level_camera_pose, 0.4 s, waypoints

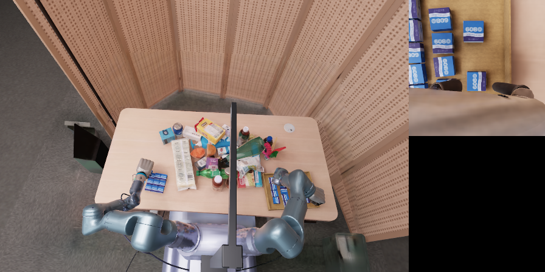R 594 1242 343, 1 96 27, 100 -1 0, 42, tips -27 92 114, -46 130 134, -46 75 91, -54 66 71, -70 68 55. L -320 1242 482, 0 100 -1, 16 1 99, 32, tips -4 93 118, 12 124 139, 18 75 88, 38 80 89, 57 85 83. Camera 1308, 0 86 51, 100 -1 0
R648810336501596527600499500042t500500500i500500500m500500500r500500500l500500500 L420811370500600499516501599032t500500500i500500500m500500500r500500500l500500500

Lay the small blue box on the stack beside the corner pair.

R648812336501596527600499500049i500499500 L421812371500600499516501599012
